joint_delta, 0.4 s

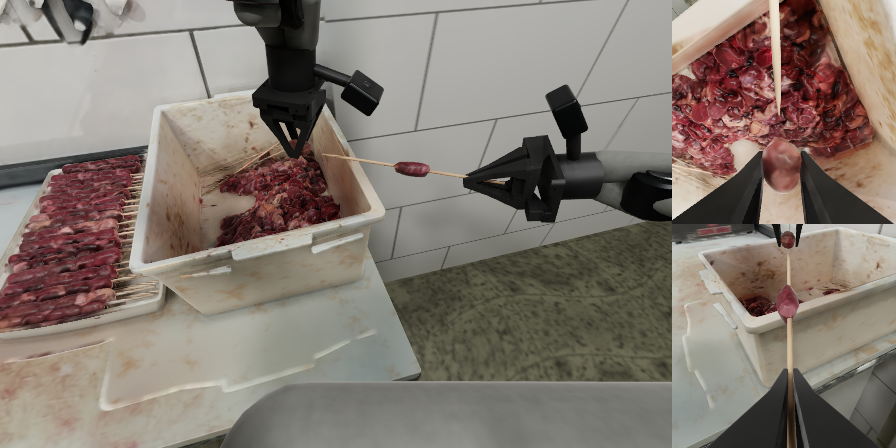R joints -20 104 -33 -137 66 -21 -45, 413 -120 208, 22 95 -23, 97 -22 0, 3. L joints -99 48 -80 -105 14 33 -79, 467 119 228, 1 4 -100, -97 26 0, 23. Torso joints 560. Base. Camera 62 60 487, 70 1 -72, 0 -100 -1

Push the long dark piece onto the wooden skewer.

R500500500500500500500497 L500488500494502510502493 B500500500
